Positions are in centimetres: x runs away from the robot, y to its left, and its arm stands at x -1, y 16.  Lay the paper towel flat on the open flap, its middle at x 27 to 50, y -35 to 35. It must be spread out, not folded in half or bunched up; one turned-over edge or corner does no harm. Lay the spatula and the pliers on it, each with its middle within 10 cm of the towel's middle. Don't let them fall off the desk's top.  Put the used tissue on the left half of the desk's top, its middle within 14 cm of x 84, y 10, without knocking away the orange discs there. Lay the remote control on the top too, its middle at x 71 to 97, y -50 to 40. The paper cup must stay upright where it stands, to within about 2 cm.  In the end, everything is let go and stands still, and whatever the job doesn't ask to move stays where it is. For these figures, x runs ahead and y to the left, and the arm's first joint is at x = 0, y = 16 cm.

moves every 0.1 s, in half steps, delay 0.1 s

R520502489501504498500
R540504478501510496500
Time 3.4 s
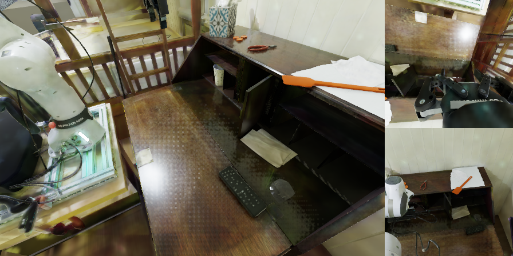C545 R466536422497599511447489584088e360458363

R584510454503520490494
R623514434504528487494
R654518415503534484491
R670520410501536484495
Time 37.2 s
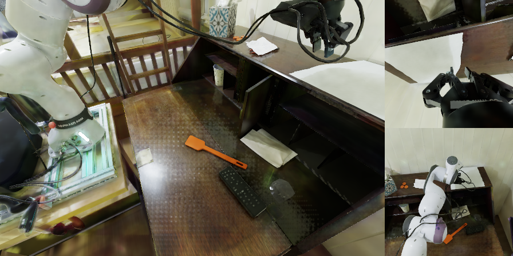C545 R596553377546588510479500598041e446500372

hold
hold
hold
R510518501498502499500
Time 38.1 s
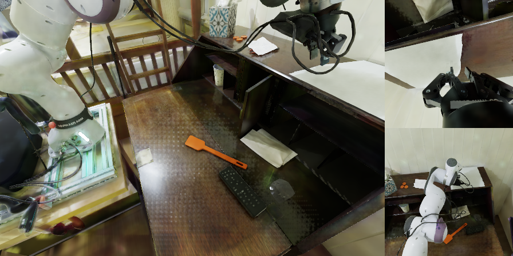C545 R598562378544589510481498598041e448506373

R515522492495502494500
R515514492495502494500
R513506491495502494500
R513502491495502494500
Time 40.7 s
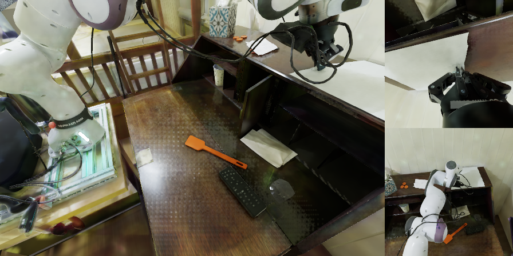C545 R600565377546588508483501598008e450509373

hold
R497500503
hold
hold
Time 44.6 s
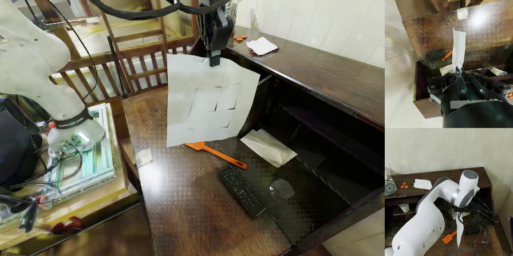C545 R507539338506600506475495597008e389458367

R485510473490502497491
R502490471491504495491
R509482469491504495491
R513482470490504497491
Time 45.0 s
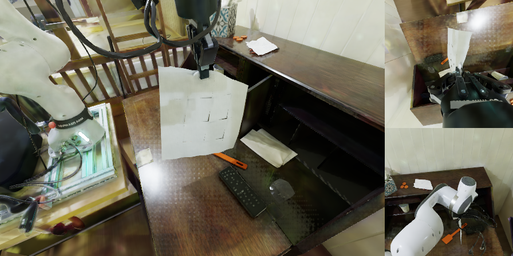C545 R503545339505600506475495597008e385458368

R513484468490504497491
R514486475492504498491
R513488483494504498491
R511492491
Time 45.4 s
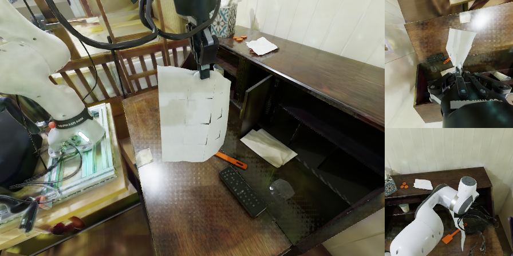C545 R503543336506600503475499597008e385458368

R509496496
R506500500
R504504501
R503506503
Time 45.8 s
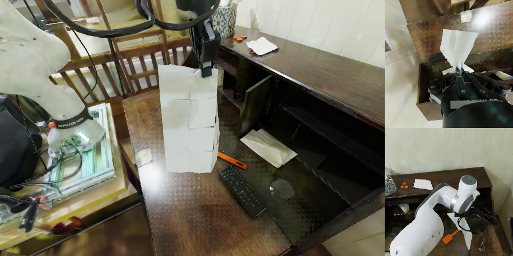C545 R504542334507600501476500597008e385458368

R503506503
R503504503
hold
hold
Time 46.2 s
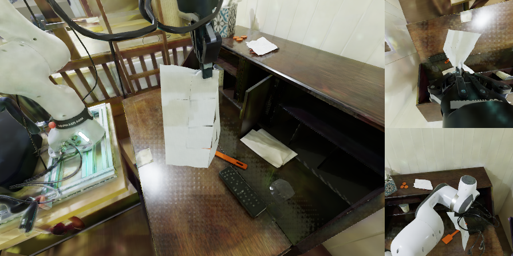C545 R504543335507600502476500597008e386458367

hold
hold
hold
hold
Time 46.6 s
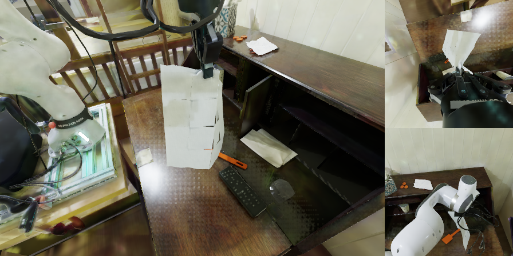C545 R505543335507600501476500597008e386458367

hold
hold
hold
hold
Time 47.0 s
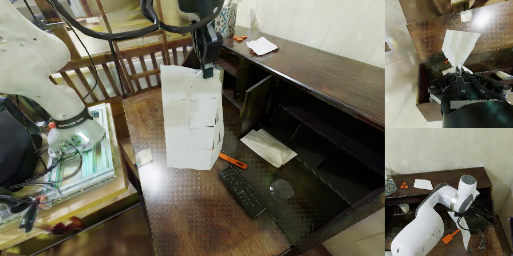C545 R505543335507600501476500597008e386458367

R483518514
R471538529
R454564551
R441580568
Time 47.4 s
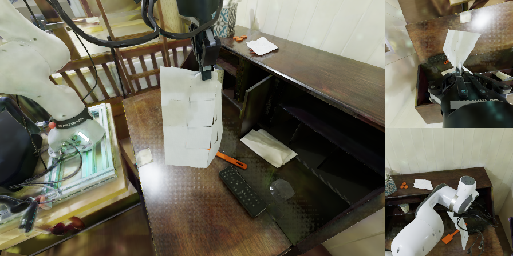C545 R503547337505600502476499597008e384458368

R427580587501500488491
R418572597501500482491
R407560606503500476491
R400550615506500473491
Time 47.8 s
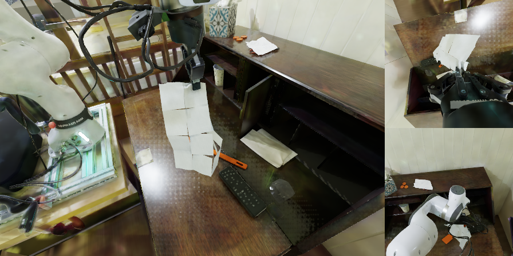C545 R495559350509600502476500597008e376457370

R400544621507502475491
R401544627509502478491
R405544633507502481491
R411546635506504485491
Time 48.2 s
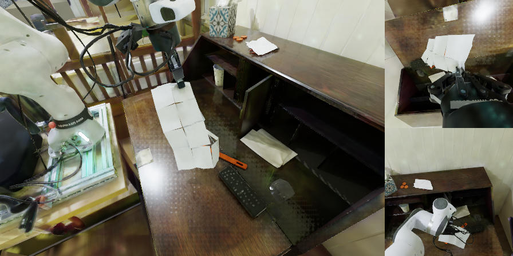C545 R483566368517598504474501597008e362458371

R415546636506504487491
R418546632505504489491
R421546629505504491491
R422546627504504493491
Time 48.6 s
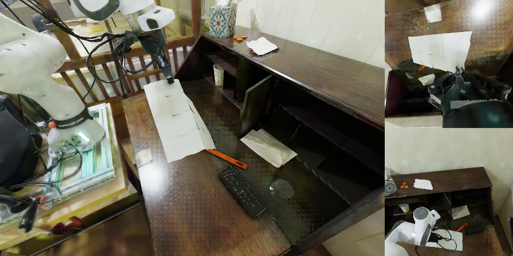C545 R472573389520598504474501597008e352460372

R425552622504504495491
R428560619504504495491
R436576606502506499491
R441590595502506501491
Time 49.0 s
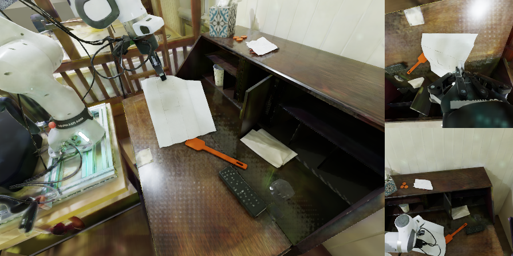C545 R461580409521598504474502597008e351460373

R451608584502506507491
R457620577503504511491
R462630572502504513491
R465636571502504515491
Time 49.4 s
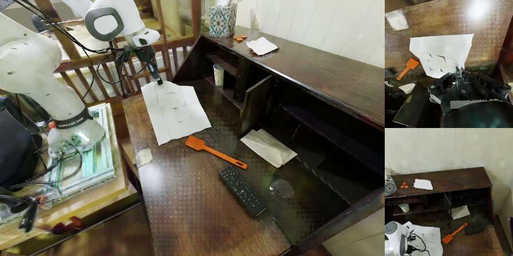C545 R454592420520598503474502597008e359459377

R473628565501504513491
R480618561502504513491
R487602552505506512491
R490590547509506511491
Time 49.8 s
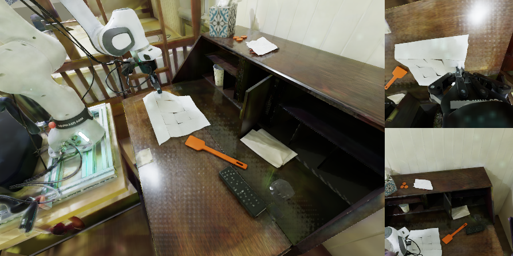C545 R449611429515599499474505596008e383459384

R492584543510506509491e676544474
R488584540508506507491e661552484
R485586537508506507491e644558498
R484586535507504506491
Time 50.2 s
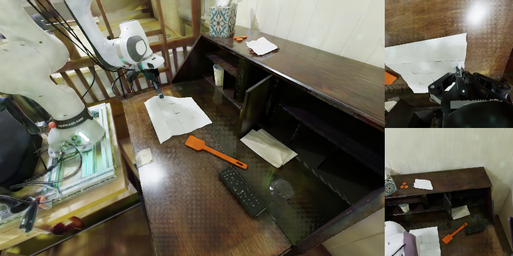C545 R448621433515599501475503597008e403463383

R487562530504504507491
R491538522505504506491
R496518513
R496508505
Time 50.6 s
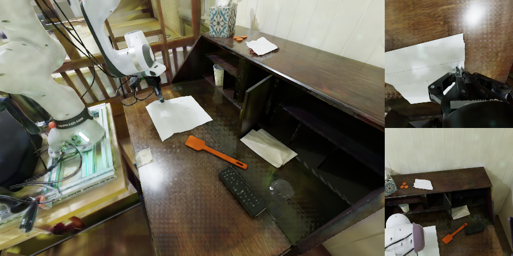C545 R448628436513599502476501597008e414468384

R493508502
R491508502
R491508502
R493508502
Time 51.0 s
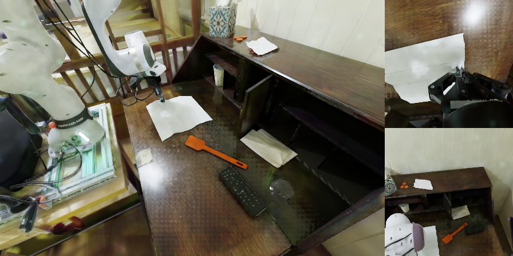C545 R448628436513599502476501597008e414469384

R494508500
R494506500
R494506500
R494506500
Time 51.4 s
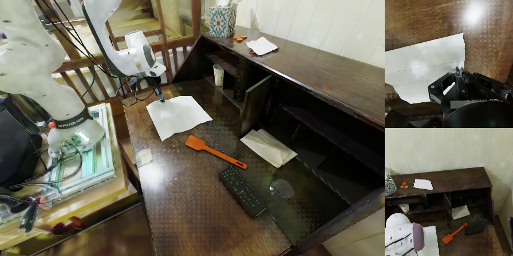C545 R448628436513599503477501597008e415469384

R494506500
R494506500501498502526
R494506500501498502526
R494506500501500502524
R499500504502500501515
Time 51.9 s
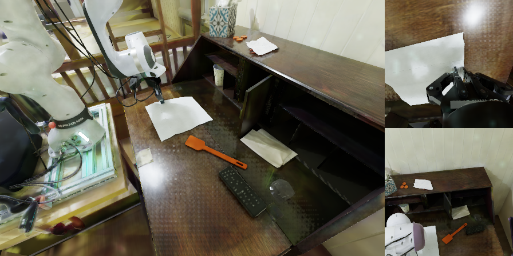C545 R446630436511599502476500597029e416469384

R505492504501500498505
R506490502
R504490501
R502490501
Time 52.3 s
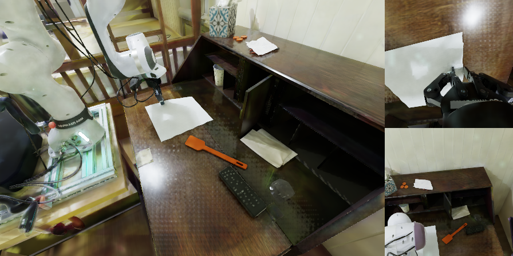C545 R447630437511599503477500597034e417470384

R501492498
R501492498
R501492498
R499494498
R497496497
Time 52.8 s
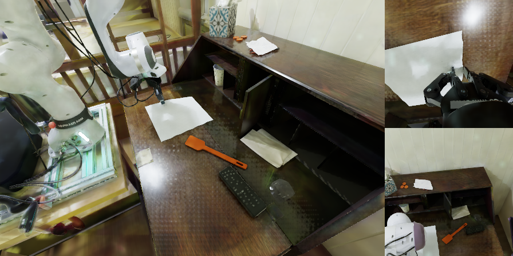C545 R447629437512599503476500597034e416470384

R495498494
R495500494
R497502495
hold
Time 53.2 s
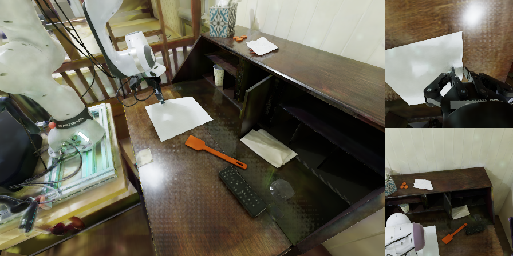C545 R447629437512599503476500597034e415469384

hold
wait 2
R503474497
R504446495
R527426458498508501500
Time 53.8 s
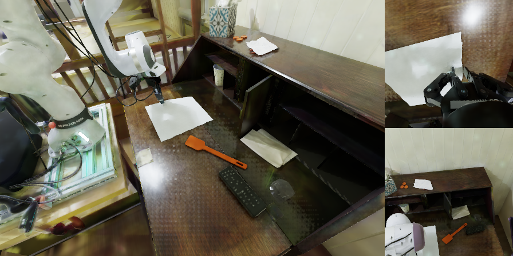C545 R447627438511599504479499598034e412467383

R551418417496514501500
R576440368494522500500
R590464339494528500500e438474478
R595484330495530503500
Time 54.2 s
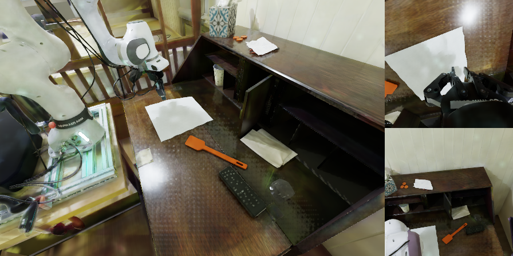C545 R456617425509600502492499600034e402462380

R594498340496532505500
R593504352498532506500
R597506359500532506500
R604510365504532509500
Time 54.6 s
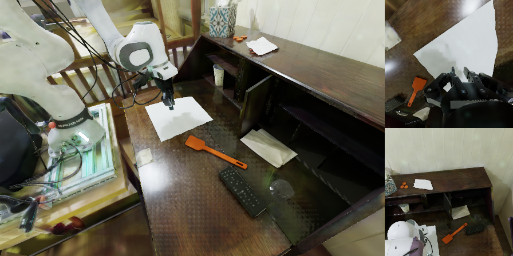C545 R469616399509600497512501599034e400461375

R607514369505532510500
R609518369507534510500
R609520367507534510500
R609524367507534510505e579544435
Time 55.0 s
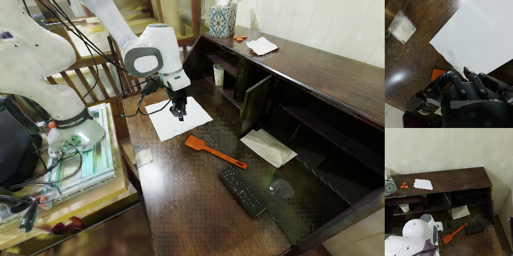C545 R482615380507600496530501595034e405463368

R612524366507534510505e581550436
R604526378507530510500
R597526389507526510500
R579528413507520510500
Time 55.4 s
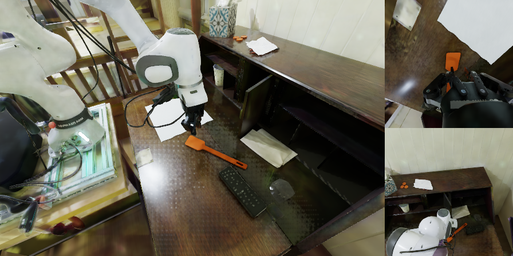C545 R497615357503600497551501586039e413468360

R566528430506516508500
R544526456507508506500
R528524477505502506500
R515520490505498506500
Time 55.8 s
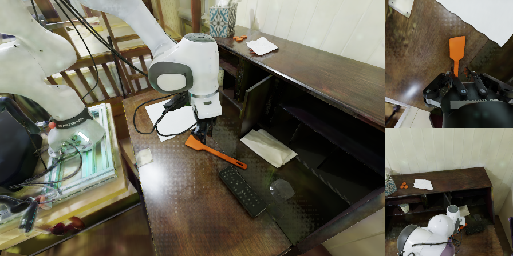C545 R504616349502600499557500582039e417471355

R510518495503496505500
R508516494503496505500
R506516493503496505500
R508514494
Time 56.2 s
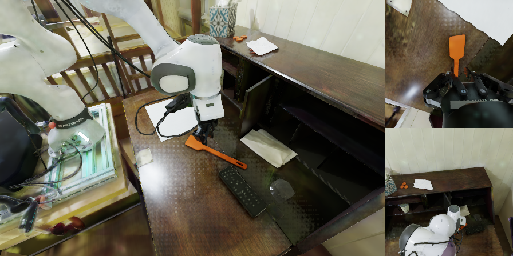C545 R505617349501600499557500582039e419472354

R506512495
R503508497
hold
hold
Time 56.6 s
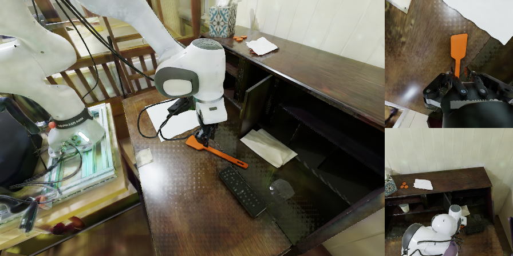C545 R506619348500600501556500583039e420474353

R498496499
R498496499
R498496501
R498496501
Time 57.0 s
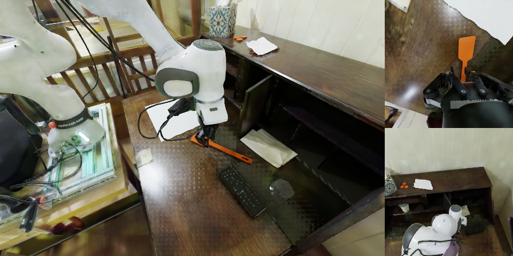C545 R506619348499600501556500583039e421474353

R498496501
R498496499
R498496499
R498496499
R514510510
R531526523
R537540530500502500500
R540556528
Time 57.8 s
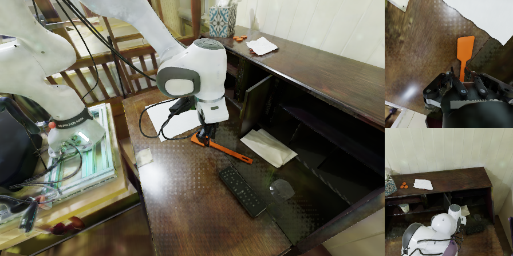C545 R508620351500600500555500583039e422475354

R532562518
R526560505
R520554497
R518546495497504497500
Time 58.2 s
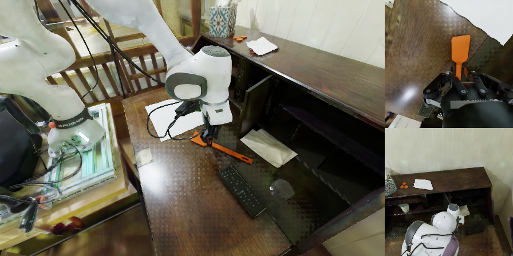C545 R510625354498600502556500583039e426479354

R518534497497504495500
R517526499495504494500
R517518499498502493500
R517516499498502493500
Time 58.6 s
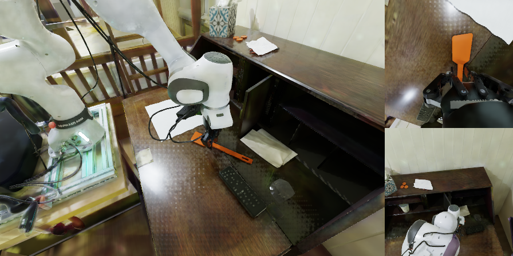C545 R510628353497600501556501583039e428481353

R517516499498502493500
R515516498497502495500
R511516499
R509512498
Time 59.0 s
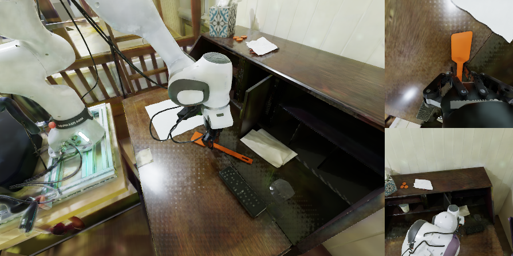C545 R511629353499600500557501582039e429481353

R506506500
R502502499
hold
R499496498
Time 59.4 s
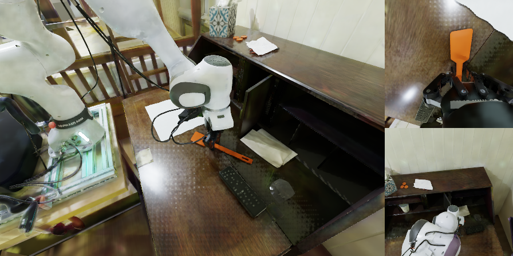C545 R512631353499600500557500582039e430483353

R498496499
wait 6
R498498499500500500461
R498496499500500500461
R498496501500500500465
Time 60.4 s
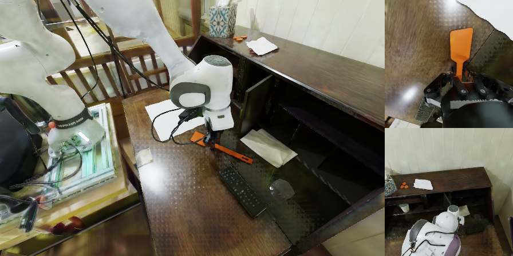C545 R512631353499600500557500582025e430483353

R498496501500500500475
R498496501500500500482
R498496501500500500482
R498496501500500500482
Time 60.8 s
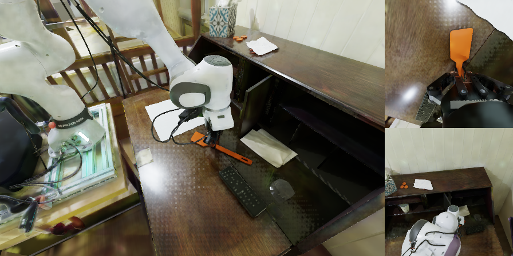C545 R512630353500600500557500582018e430483353

R498498501
R496498501
R496500501
hold
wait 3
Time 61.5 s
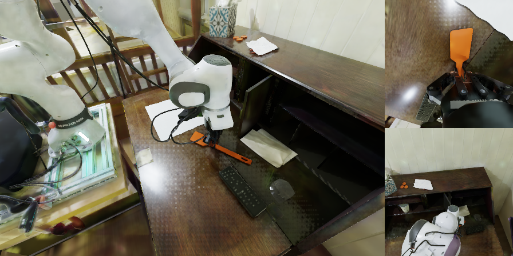C545 R512630353499600500557500582018e429482353

hold
R499472502
R498444501
R469420528500498500490
R436408554499496502490
R399430591501494504490
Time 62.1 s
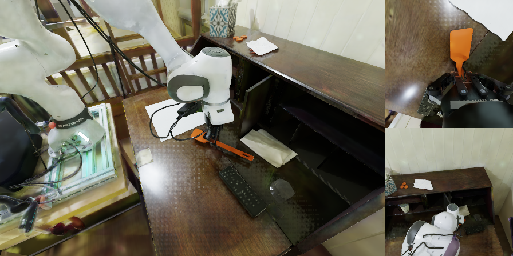C545 R511622355502600500556499583018e425477355

R372456613501494504490
R357478621501494504490
R358490623502494501490
R363494621501494498490
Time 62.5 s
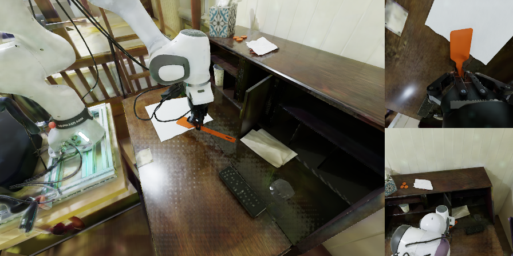C545 R495618371499600500552501585018e415469362

R369492620501496498490
R374490618501496496490
R381488615501496496490
R398492600
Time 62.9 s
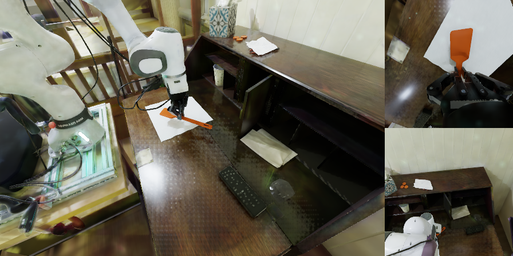C545 R474619390498600500548501588018e407464370

R413498585499498496490
R442512562
R464526546
R487536530
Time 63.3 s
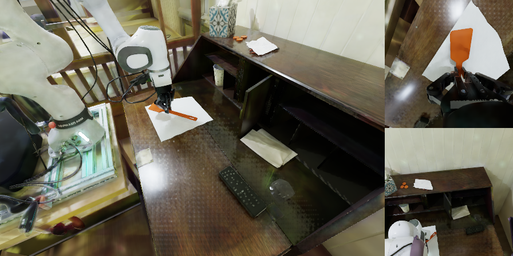C545 R459620403499600498545502589018e401462376

R500544521505500497490
R508544517506500500490
R512544516506502500490e563528499
R516540517e559528505
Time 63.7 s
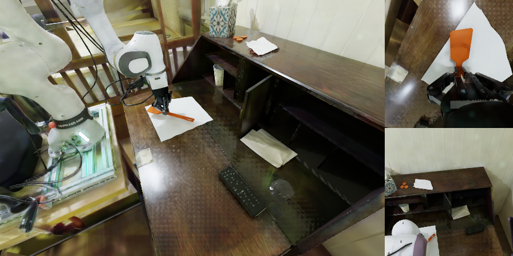C545 R457624403500600498545502589018e405463376

R518536518
R520528518
R521520514
R521514512
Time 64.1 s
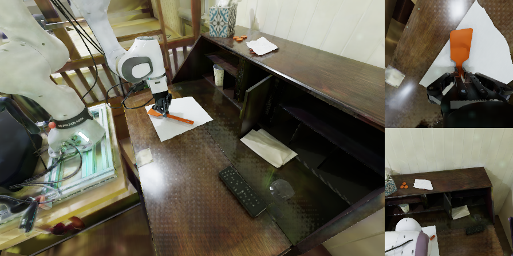C545 R456628404500600499546501589018e409465376

R522512511
R521510512
R519510512
R516510511
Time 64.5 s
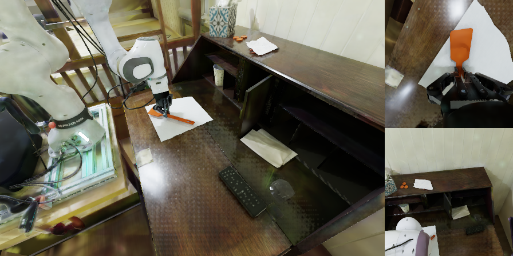C545 R457628405500600499546501589018e411466376

R510508507
R505506504
hold
hold
